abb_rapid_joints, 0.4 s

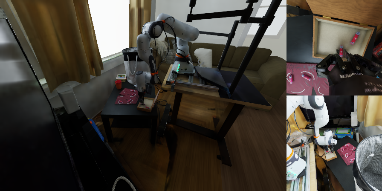R joints 39 69 0 -118 -26 184 51, 292 299 25, -9 -3 -100, -23 97 -1, 28. Camera -36 1172 744, 29 -78 -55, -94 -35 0
MoveAbsJ [39.2,69.0,0.2,-118.1,-25.9,184.0,50.9], vmax, fine, tool0;
g_MoveTo 28.0;

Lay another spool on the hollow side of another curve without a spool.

MoveAbsJ [39.4,69.1,0.0,-118.1,-25.8,184.1,51.1], vmax, fine, tool0;
g_MoveTo 25.3;
